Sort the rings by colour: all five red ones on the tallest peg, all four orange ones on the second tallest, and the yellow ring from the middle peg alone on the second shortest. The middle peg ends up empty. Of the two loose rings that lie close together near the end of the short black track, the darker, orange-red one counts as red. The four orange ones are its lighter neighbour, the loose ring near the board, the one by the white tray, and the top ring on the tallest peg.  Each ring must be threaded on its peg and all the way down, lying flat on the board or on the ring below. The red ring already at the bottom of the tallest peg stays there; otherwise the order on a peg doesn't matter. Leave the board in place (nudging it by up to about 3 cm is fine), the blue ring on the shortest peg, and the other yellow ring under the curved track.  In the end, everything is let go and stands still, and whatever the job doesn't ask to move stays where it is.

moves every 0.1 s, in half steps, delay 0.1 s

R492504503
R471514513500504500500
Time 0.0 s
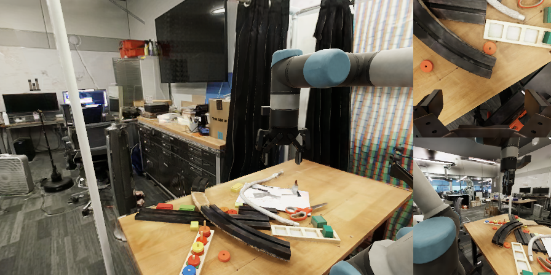C515 R555563394501600497600499500085

R435530526502510500500
R392550536502514500500
R348574538502520500500
R306598530502524500500
R278620513504526500500
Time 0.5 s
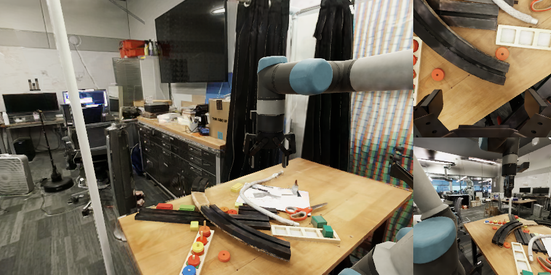C515 R541569399501600498600499493085

R319600501502522500500
R313612480502522500500
R315618460502522500500
R314624446502522500500
R329620437502520500500
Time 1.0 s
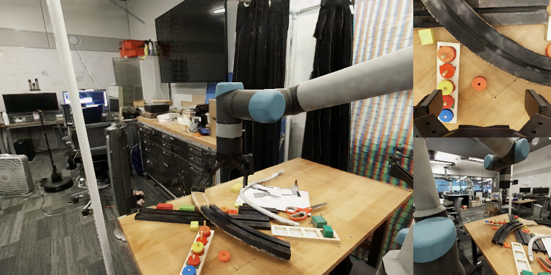C515 R512586397500600499598500481085

R367598443502514500500
R412570457500510500500
R448544473
R473524485
R487514491
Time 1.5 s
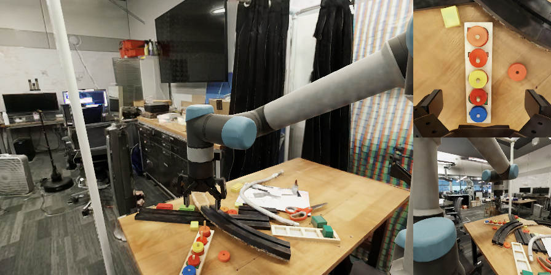C515 R496597391500600500597500475085

R494508495
R498504498
hold
hold
hold
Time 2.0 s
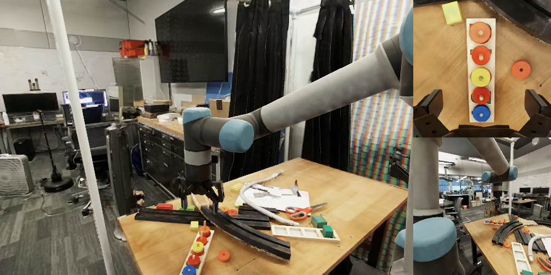C515 R495598391500600500597500475085

hold
R502530522
R505598569
R516666610500498500500
R523684617
R521652592
R518602560
R513560531
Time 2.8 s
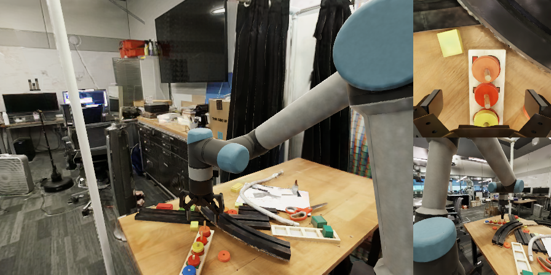C515 R496619405500600500597500475085

R509532513
R508516505
R506510501
R504506498
R502502498
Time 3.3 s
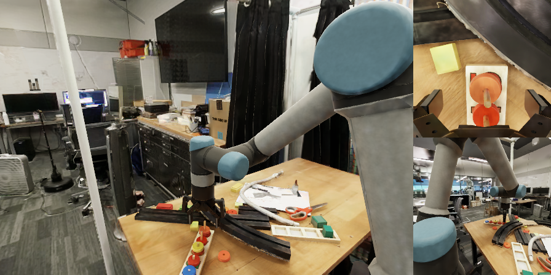C515 R497623407500600500597500476085

R502500498
hold
hold
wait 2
R498500500502500500461
R498502500502500500461
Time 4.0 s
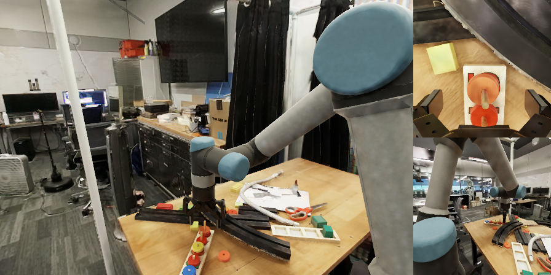C515 R498623406500600499597500476085

R498504500502500500461
R498504500
R498506500500500500468
R498508500500500500483
R498510500
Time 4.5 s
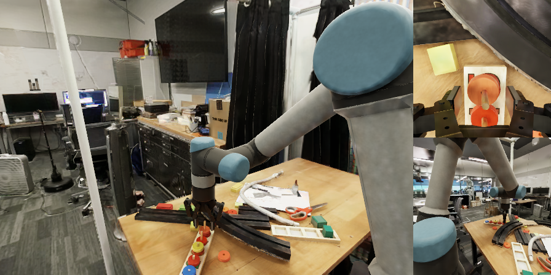C515 R498623407500600500597500476046

R498510500
R500510498
R500510498
R500508498
R498506498
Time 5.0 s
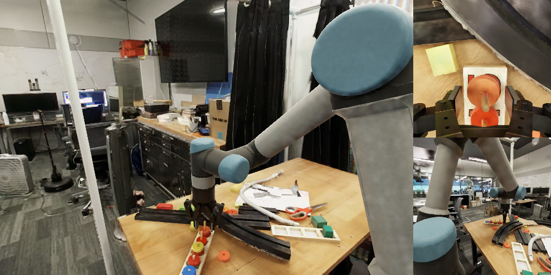C515 R498624407500600500597500476045

R498504500
R498504500
hold
hold
hold
hold
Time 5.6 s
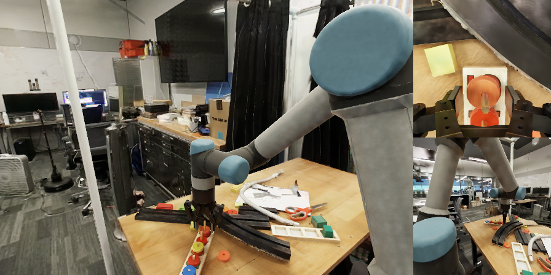C515 R498625407500600500597500476045

hold
hold
R500498500500500500460
R500498500500500500460
R500498500500500500460
hold
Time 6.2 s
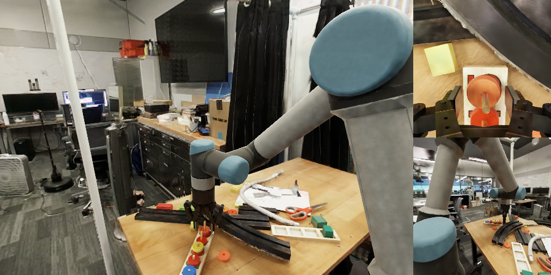C515 R498625406500600500597500476038

R500498500500500500462
R500498500500500500467
R500498500500500500467
R500498500500500500467
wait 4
R500486502
R500476502
R500464502
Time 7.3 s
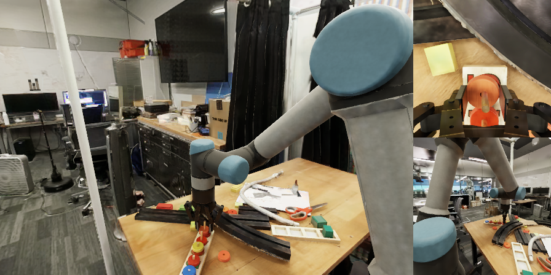C515 R498624406501600500597499476033

R500456502
R500458502
R500456502
R500456502
R500454502
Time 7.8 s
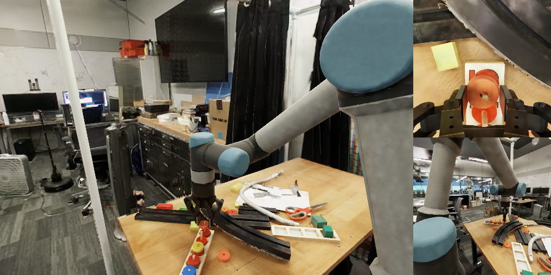C515 R498618406501600500597499476033

R500452502
R500456502
R500468502
R500478502
R500488502
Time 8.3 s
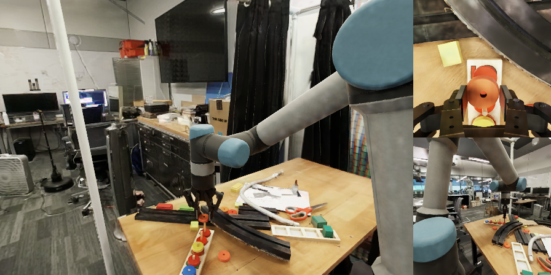C515 R497612406501600500597499476033

R500494502
R500496502
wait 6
R488510459
R471528381
R467538340
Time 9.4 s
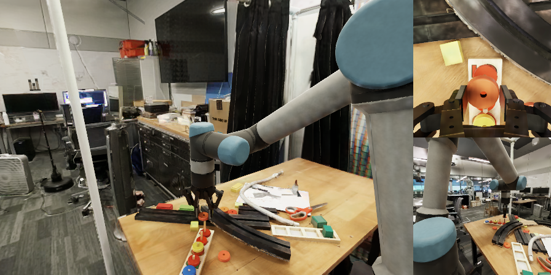C515 R497612404500600500597500476033

R472536357
R484528394
R492518437
R497510466
R500506482
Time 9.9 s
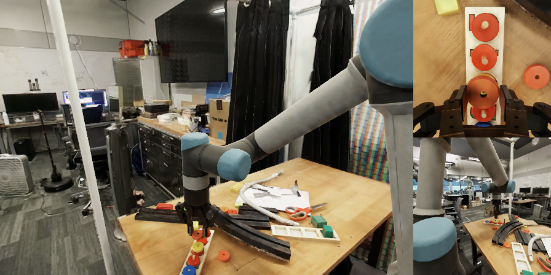C515 R493616388500600500597500476033

R501504488
R503504492
R502504496
hold
hold
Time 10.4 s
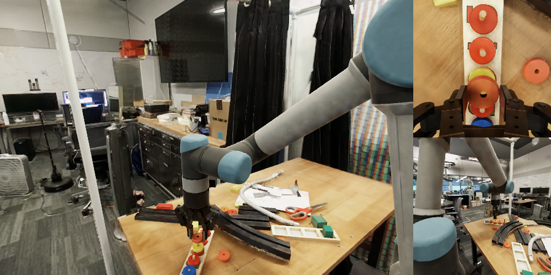C515 R493616386500600500597500476033

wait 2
R500504502
R500508502
R500512502
R500516502
R500518500
R500518500
R502516500
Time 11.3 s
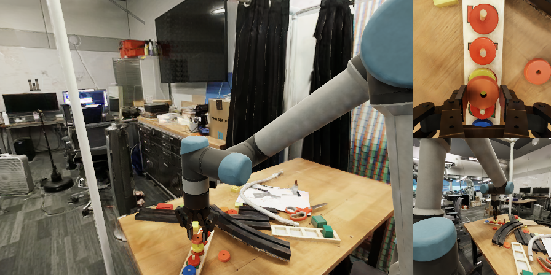C515 R493618386500600500597500476033

R502516500
R502514500
R502514500
R500514500
R500514500
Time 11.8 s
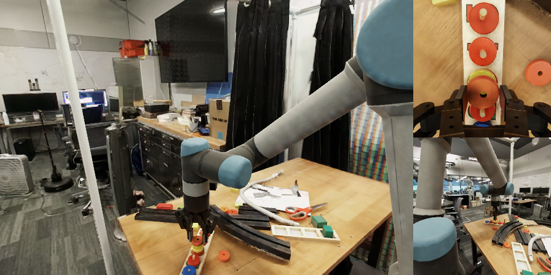C515 R493619386500600500597500476033

R500514500
R502514500
R502512500
R502512500
R502512500
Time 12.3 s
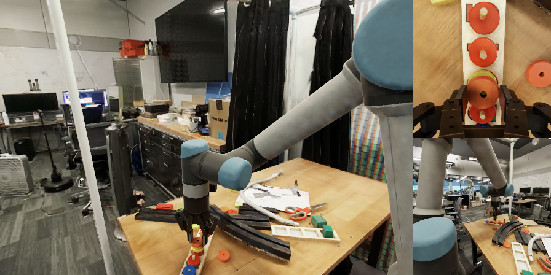C515 R493620386500600500597500476033

R502512500
R500512500
R500512500
R500514502
R500512502
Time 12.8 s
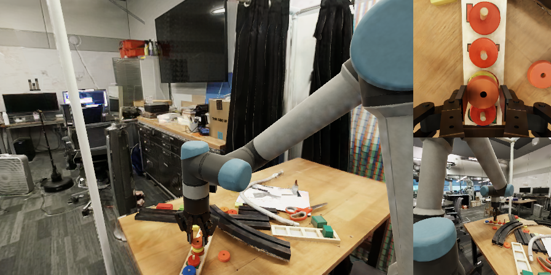C515 R493621386500600500597500476033

R500510502
R500508500
R500506500
R500506500
hold
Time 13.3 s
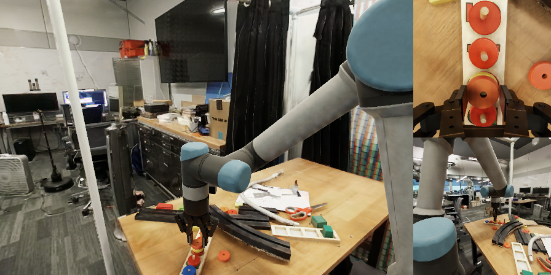C515 R493622386500600500597500476033

hold
hold
hold
hold
R500498502500500500520
R500498502500500500520
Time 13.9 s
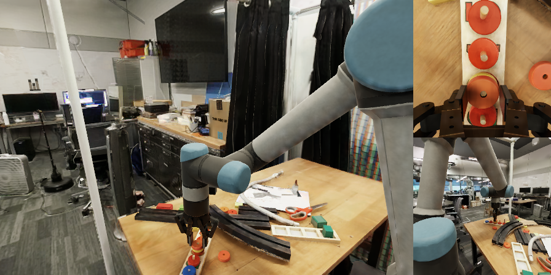C515 R493623386500600500597500476033

R500498502500500500520
R500498500500500500520
R500498500500500500520
R500498500500500500508
hold
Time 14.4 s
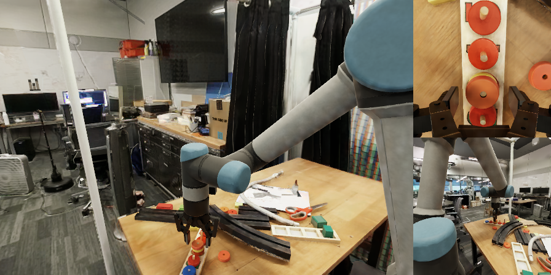C515 R493623386501600500597499476053

hold
R504508520
R513530557
R519540576
R518538568
R513528549
R507518529
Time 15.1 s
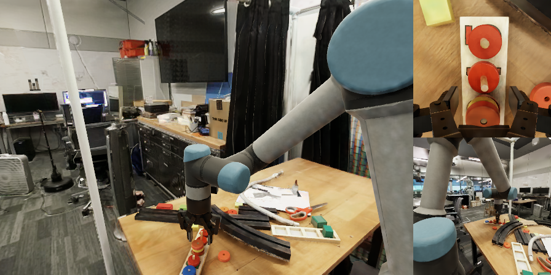C515 R495626394500600500597499476053

R503510514
R501506506
hold
R498500496
R499498494
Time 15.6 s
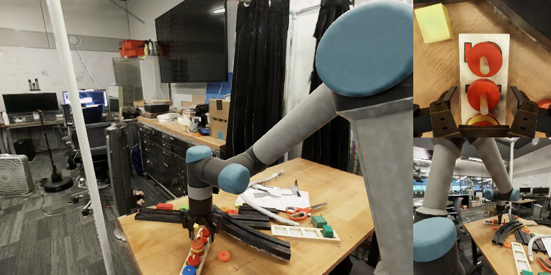C515 R495628397500600500597500476053

R499498494
R499498494
R499498494
R500498496
hold
hold
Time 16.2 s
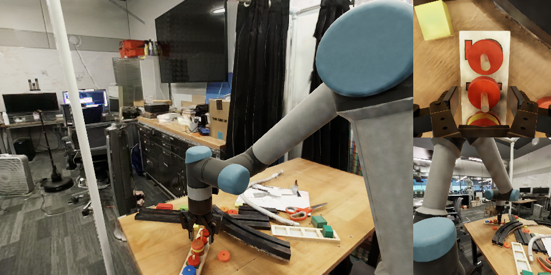C515 R495628396501600500597499476053

hold
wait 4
R500500500500500500460
R500500500500500500460
R500500502500500500460
hold
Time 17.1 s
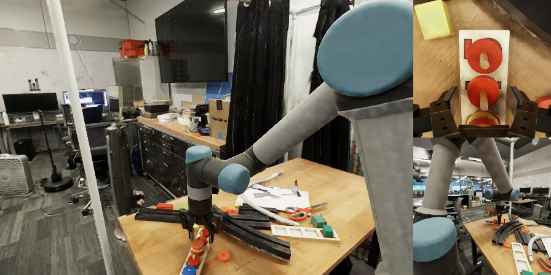C515 R495628396500600500597499476046

R500500502500500500460
R500500500500500500467
R500500500500500500467
R500500500500500500467
hold
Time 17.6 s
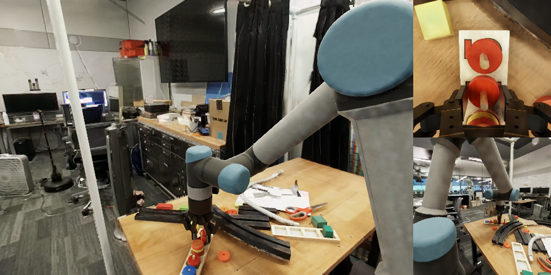C515 R495628396500600500597499476033

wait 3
R500488500
R500476500
R500464502
R498456502
R498450504
R498460502
R498458504
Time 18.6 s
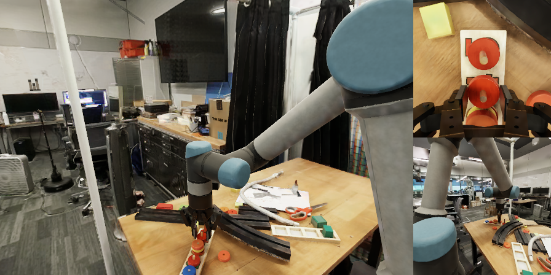C515 R496622396501600500597499476033

R498456502
R496452504
R496450504
R496448504
R496458502
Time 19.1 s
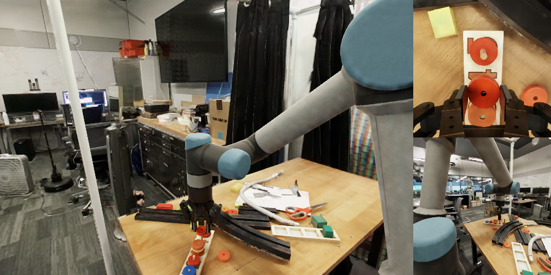C515 R496616396501600499597499476033

R498470502
R498480502
R498488502
R498492502
R496494502
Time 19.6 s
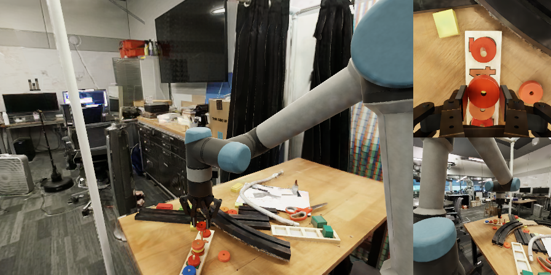C515 R496613396501600500597499476033

R496496502
R498496502
hold
hold
hold
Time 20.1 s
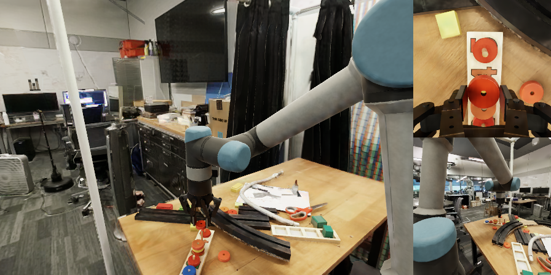C515 R495612396500600500597500476033

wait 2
R506502519
R517500554
R523500573
R522502564
R518504546
R511504527
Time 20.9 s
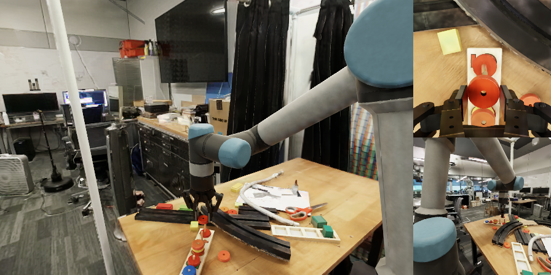C515 R497612404500600500597500476033

R507506515
R503506506
R502506504
R502506502
R500504500
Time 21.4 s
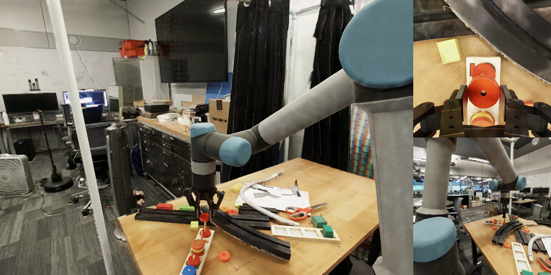C515 R498612406500600500597500476033

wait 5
R500504500
R500510500
R500512500
R500512498
R502512498
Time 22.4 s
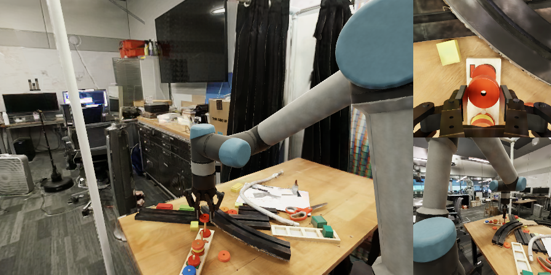C515 R498613406500600500597500476033

R502512498
R502512498
R502512498
R502512496
R502512496
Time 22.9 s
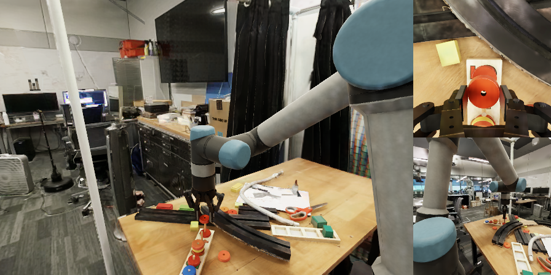C515 R498614406500600500597500476033

R502514496
R502514496
R502518498
R502522498
R502524498
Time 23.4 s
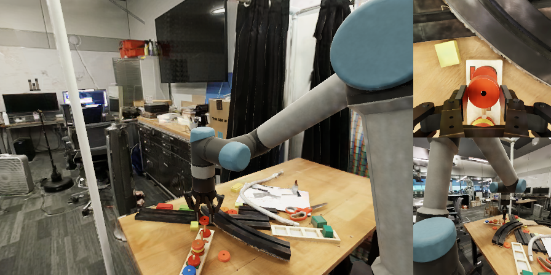C515 R498616406500600500597500476033

R502526498
R502526498
R502524498
R502524498
R502522498
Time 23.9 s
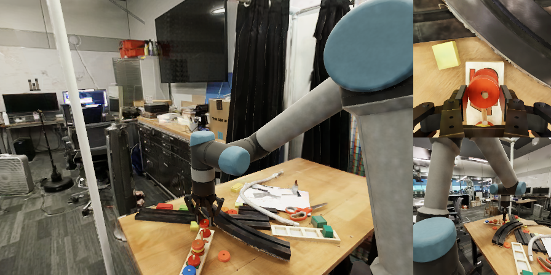C515 R498619406500600500597500476033

R502520498
R502518498
R502516496
R502516496
R502514496
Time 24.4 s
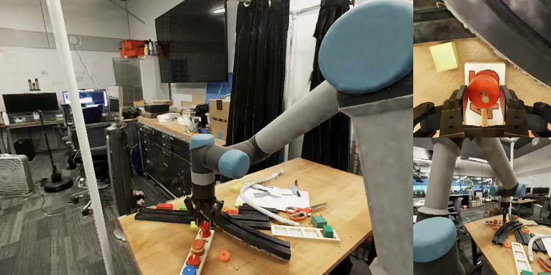C515 R498621406500600500597500476033

R502514498
R502512498
R502512498
R502512496
R502512496
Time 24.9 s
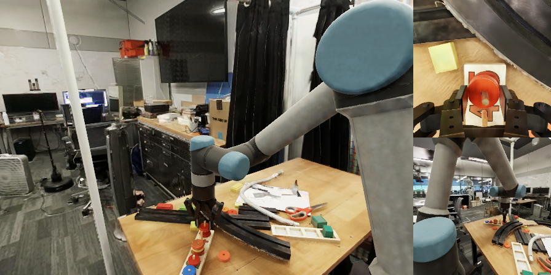C515 R498622406500600500597500476033

R504512496
R502512496
R502514496
R502512498
R502510498
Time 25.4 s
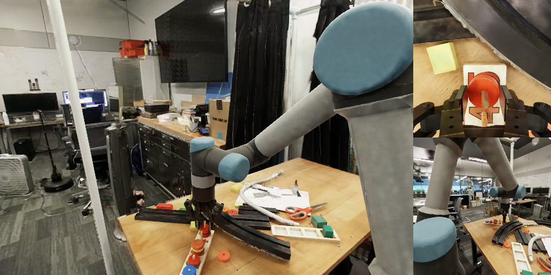C515 R498624406500600500597500476033

R502508498
R504506496
R504506496
R504504496
R502504498
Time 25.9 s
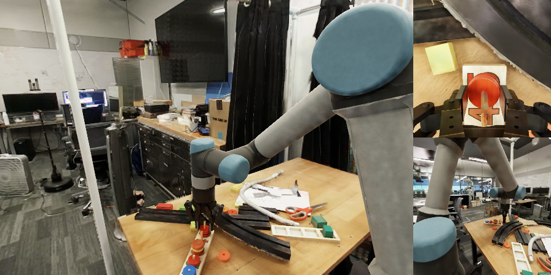C515 R498624406500600500597500476033

hold
hold
hold
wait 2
R500498500500500500520
R500498500500500500520
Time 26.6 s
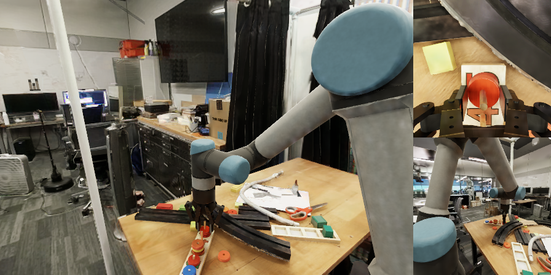C515 R498625406500600500597499476033

R500498500500500500520
R500498500500500500520
R500498502500500500520
R500498502500500500508
hold
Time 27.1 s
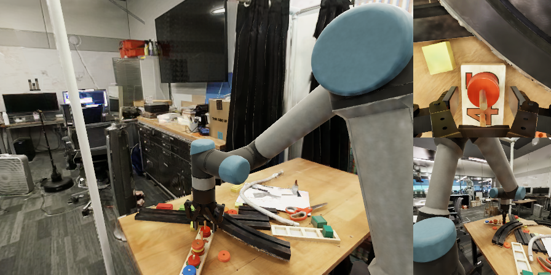C515 R498625406501600500597499476053

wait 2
R486494460
R465484386
R458480347
R465484362
R477490399
R490494439
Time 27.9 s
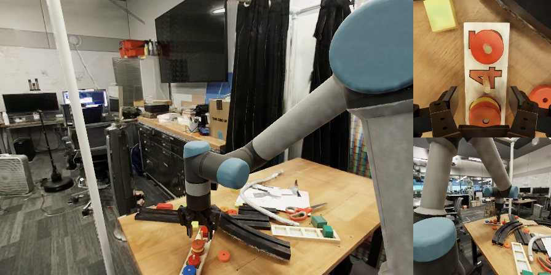C515 R493623391500600500597499476053

R497498468
R500500482
R501500488
R501500492
R500500496
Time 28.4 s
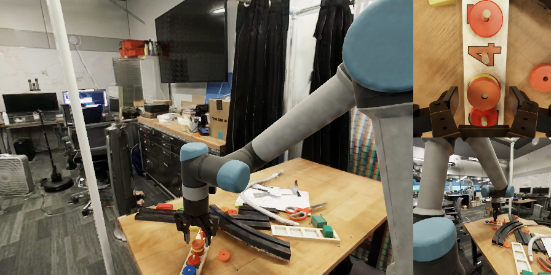C515 R493622387501600500597499476053

hold
hold
hold
hold
R500500502500500502460
R500500502500500502460
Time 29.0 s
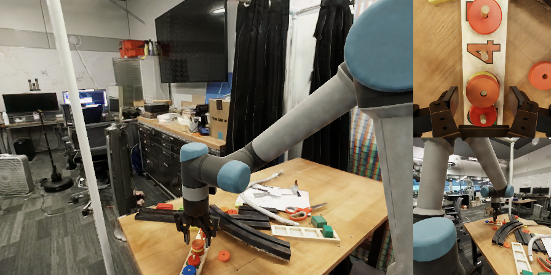C515 R493622386501600500597499476053

R500500502500500500460
hold
R500500502500500500460
R500500502500500500467
R500500502500500500467
